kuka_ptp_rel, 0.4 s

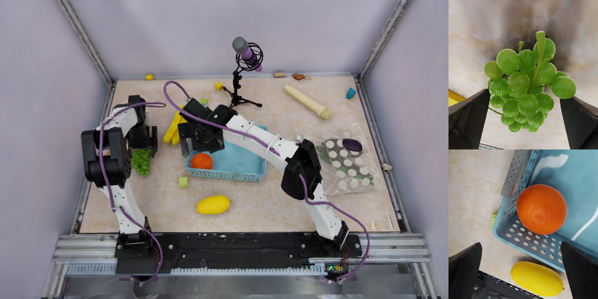R joints 55 127 124 -59 4 39, 291 127 145, 31 35 -89, 29 -92 -26, 86. L joints 5 113 80 -52 -10 -3, 344 365 29, 5 19 -98, 14 -97 -18, 78. Camera -159 13 964, 48 3 -87, 0 -100 -3

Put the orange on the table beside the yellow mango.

R: PTP_REL {A1 0.17, A2 0.08, A3 -0.04, A4 -0.24, A5 0.11, A6 0.10}
R: GRIP(86.9)
L: PTP_REL {A1 -0.12, A2 -0.02, A3 0.04, A4 -0.04, A5 -0.01, A6 -0.12}
L: GRIP(77.8)
